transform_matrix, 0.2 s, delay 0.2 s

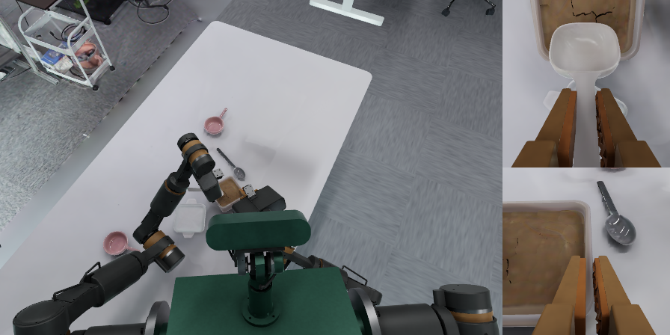R 465 17 61, 77 42 -48, 47 -88 -2, 3. L 445 124 129, 4 -7 -100, -89 -46 0, 9. Camera -38 21 1094, 50 -3 -87, -6 -100 0
right matrix: 0.428 0.472 0.771 0.465 0.213 -0.881 0.422 0.017 0.878 -0.016 -0.478 0.061; gripper: 0.003
left matrix: 0.463 -0.885 0.039 0.445 -0.883 -0.465 -0.070 0.124 0.080 -0.002 -0.997 0.129; gripper: 0.009

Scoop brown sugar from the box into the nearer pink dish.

right matrix: 0.429 0.471 0.770 0.465 0.214 -0.882 0.420 0.017 0.878 -0.016 -0.479 0.061; gripper: 0.000
left matrix: 0.491 -0.871 -0.027 0.447 -0.870 -0.491 0.048 0.118 -0.055 0.000 -0.999 0.108; gripper: 0.000
